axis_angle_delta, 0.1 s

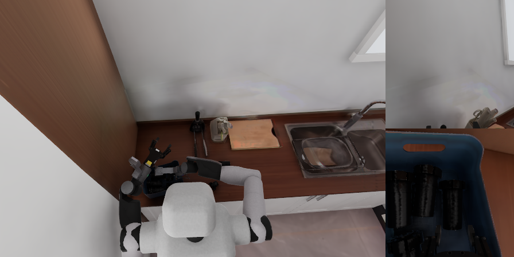R 395 149 59, 22 55 -80, 96 -1 26, 46. L 428 129 382, 78 -59 21, -60 -80 1, 70. Camera -112 15 1281, 57 -4 -82, -7 -100 0

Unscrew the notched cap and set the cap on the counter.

right position: 0.2 0.9 -1.1; rotation: -0.22 0.69 -0.69 0.8; gripper: 4.6
left position: 0.0 0.0 0.0; rotation: -0.30 -0.93 0.21 0.1; gripper: 7.0
